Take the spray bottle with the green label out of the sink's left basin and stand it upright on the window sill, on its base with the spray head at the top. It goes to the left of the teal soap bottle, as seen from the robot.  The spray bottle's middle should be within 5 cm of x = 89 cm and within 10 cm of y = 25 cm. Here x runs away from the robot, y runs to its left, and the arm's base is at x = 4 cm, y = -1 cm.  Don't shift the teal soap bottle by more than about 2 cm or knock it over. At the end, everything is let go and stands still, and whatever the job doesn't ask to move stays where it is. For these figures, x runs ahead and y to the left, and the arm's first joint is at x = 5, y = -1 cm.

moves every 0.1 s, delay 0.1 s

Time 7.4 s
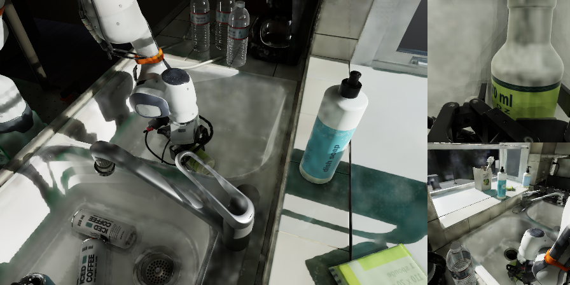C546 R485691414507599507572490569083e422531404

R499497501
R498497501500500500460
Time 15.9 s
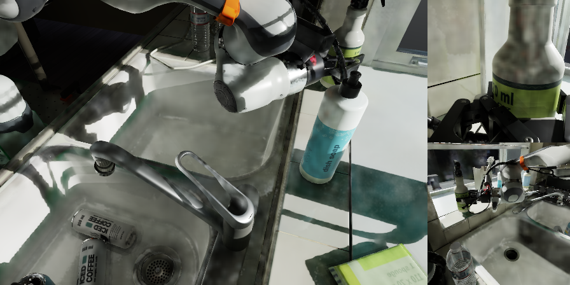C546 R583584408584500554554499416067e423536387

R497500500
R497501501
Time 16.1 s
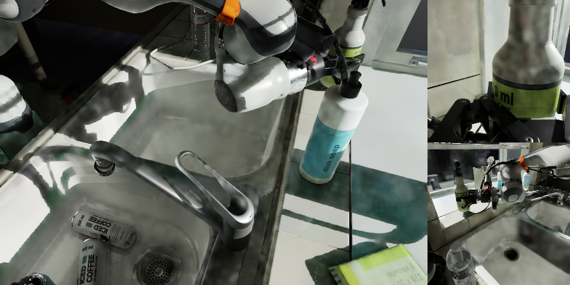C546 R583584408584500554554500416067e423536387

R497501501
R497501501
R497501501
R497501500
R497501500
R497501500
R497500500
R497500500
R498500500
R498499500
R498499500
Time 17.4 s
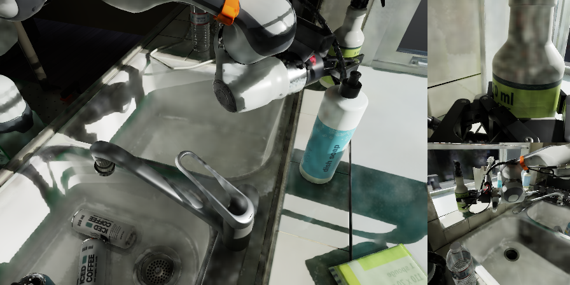C546 R583584408584500554554500416067e423535387

hold
hold
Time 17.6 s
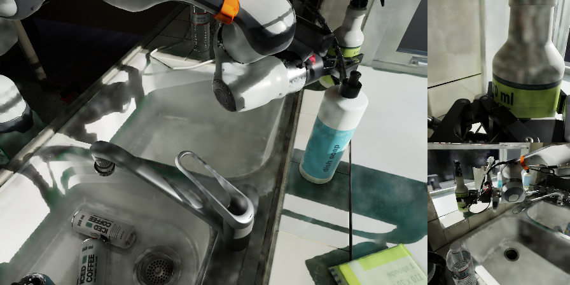C546 R583584408584501554554500416067e422535387

hold
hold
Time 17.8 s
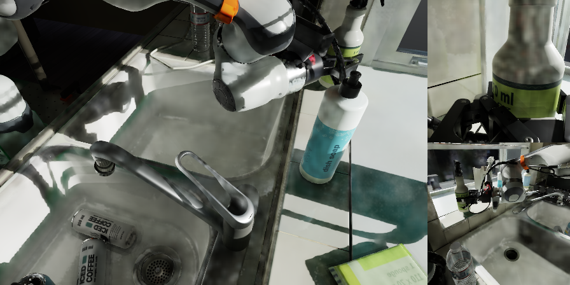C546 R583584408584501554554500416067e422535387

R501503500
R501506500
R501508500
R501509500
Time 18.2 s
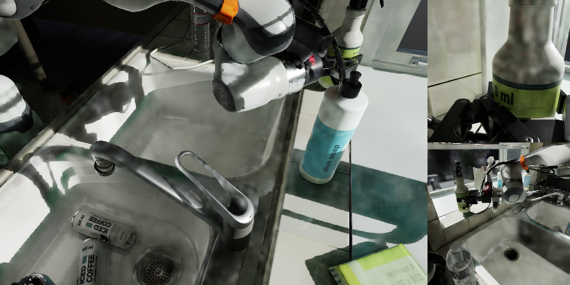C546 R582584408584501554554500416067e422535387

R502510500
R502510500
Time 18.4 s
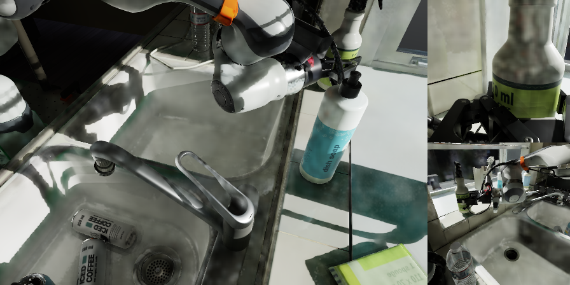C546 R582586408584502554554500416067e422535387

R503511500
R504512500
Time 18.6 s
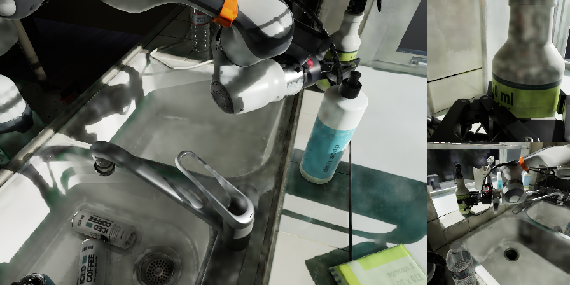C546 R582587408584502554554501416067e422535387

R504511500
R505513500
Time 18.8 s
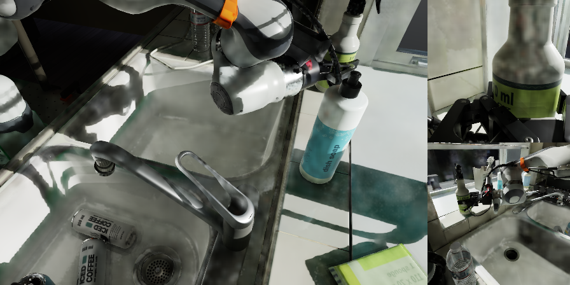C546 R582587408584503554554501416067e422535387

R505516500
R505517500
R505520500
R505523500
R500500500500500500490
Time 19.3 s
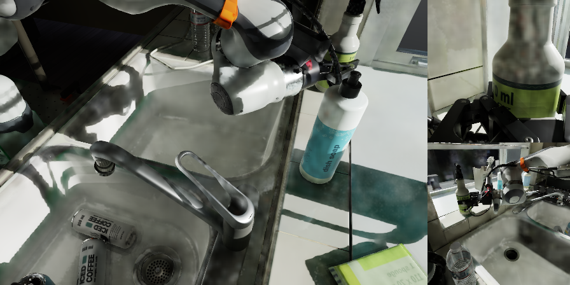C546 R582587408584502554554501416067e422535387

hold
hold
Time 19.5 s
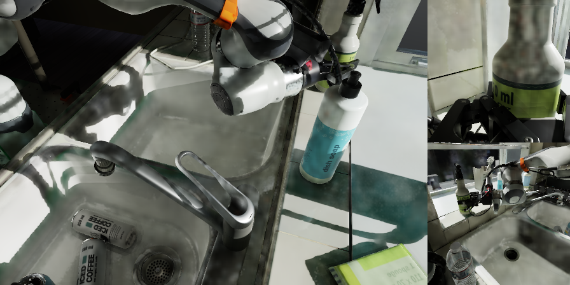C546 R581587408584502554554501416067e422535387

hold
R500500500500500500522
R500500500500500500522
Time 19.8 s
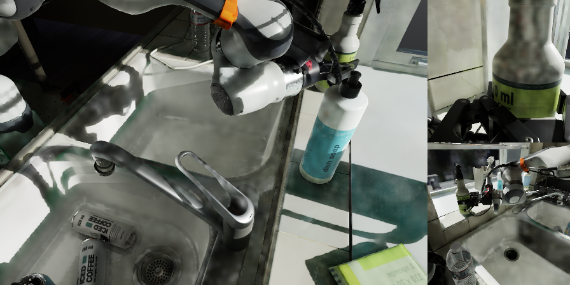C546 R581587408584502554554501416067e422535387

R500500500500500500522
R500502500500500500514
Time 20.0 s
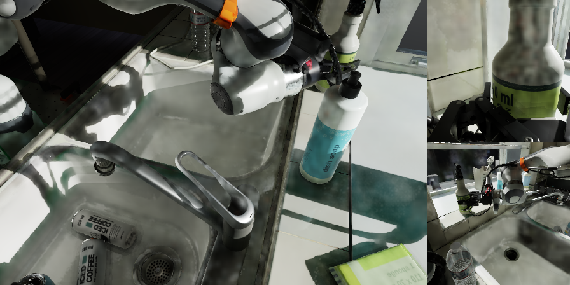C546 R582587408584502554554500416079e422535387

R500505500500500501505
R500506500
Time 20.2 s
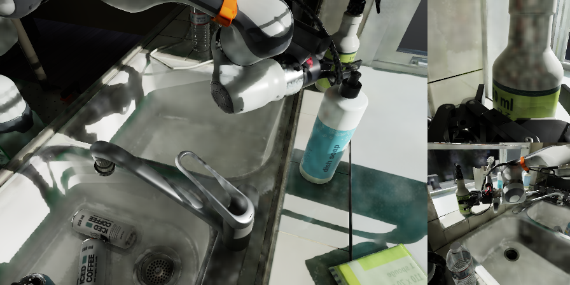C546 R581586408584502554554500416089e422534387

R500506500
R500504500
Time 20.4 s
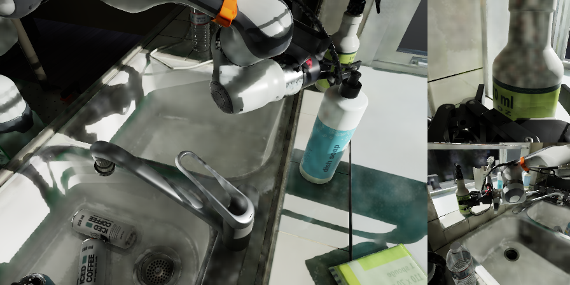C546 R581586408584502554554501416089e422534387

R501503500
R501502500
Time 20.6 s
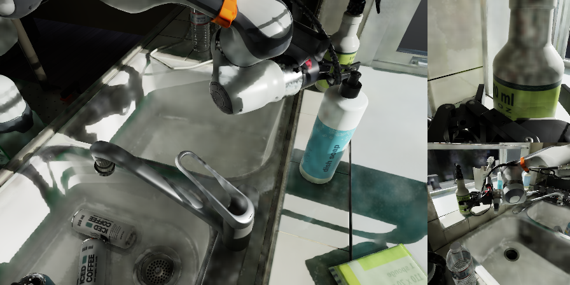C546 R581587408584503554554501416089e422534387

hold
hold
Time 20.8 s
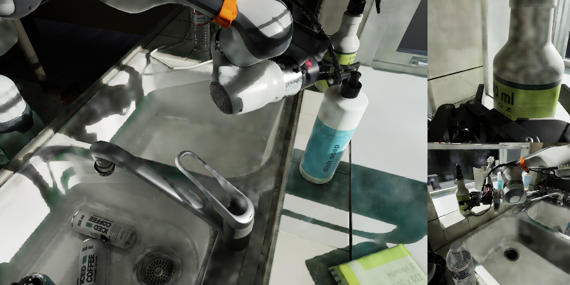C546 R581587408584503554554501416089e422534387

R493500495
R484500489
R472496482
R461489478
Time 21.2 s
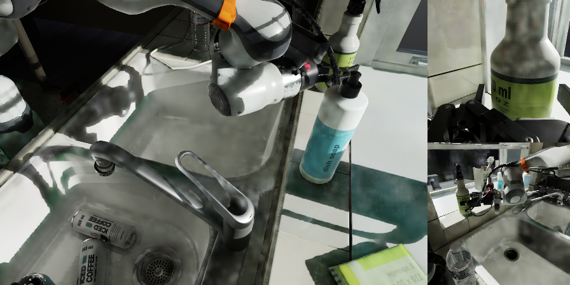C546 R580588406585503553553502415089e421534386

R461485481
R456476482499499497500
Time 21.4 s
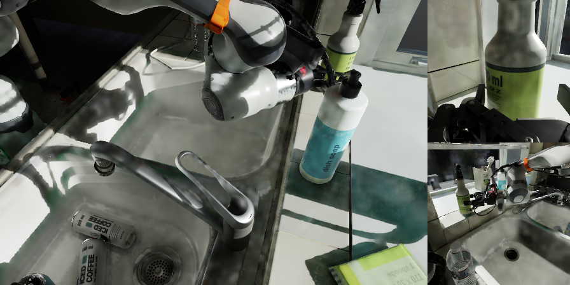C546 R575588401585504553553503415089e418530384

R453469483499499497500
R457464487499498497500
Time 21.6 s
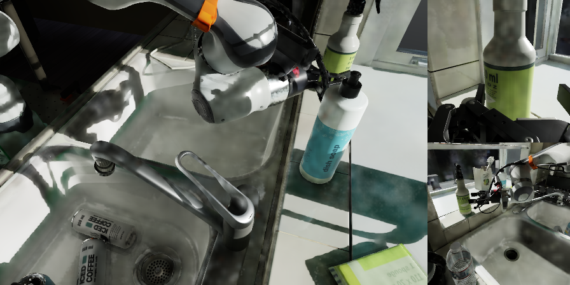C546 R572586399585503553553503415089e415527384

R463461490
R473470496
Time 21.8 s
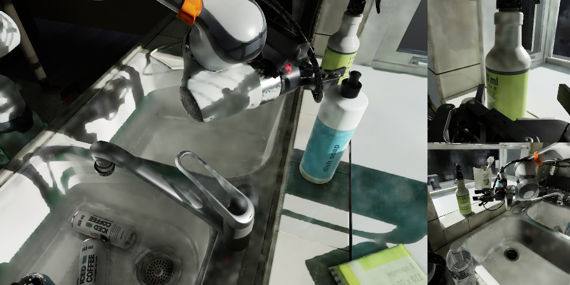C546 R567582396585503553553502415089e411523383

R481480501
R487489504
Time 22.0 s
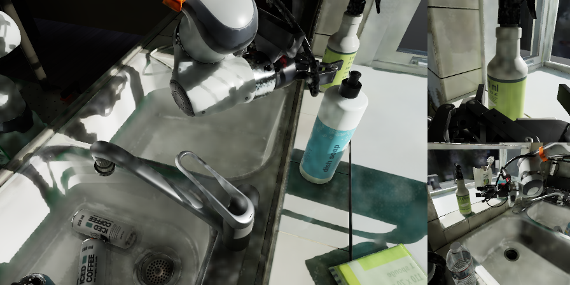C546 R564578394585503553553501415089e408520384

R491494503
R493495502
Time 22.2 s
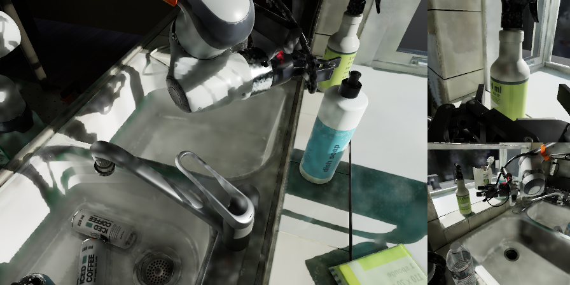C546 R563577395585504553553501415089e407519385

R494493501
R495493500
